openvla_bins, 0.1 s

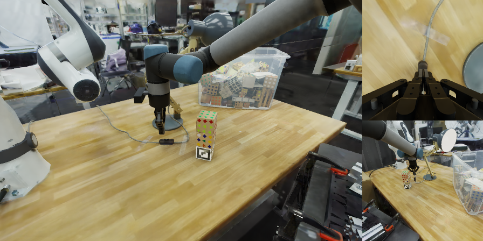R -75 35 682, 1 87 49, 0 -49 87, 1. Camera 431, -2 -87 -49

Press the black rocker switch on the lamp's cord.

128 129 128 128 128 128 1
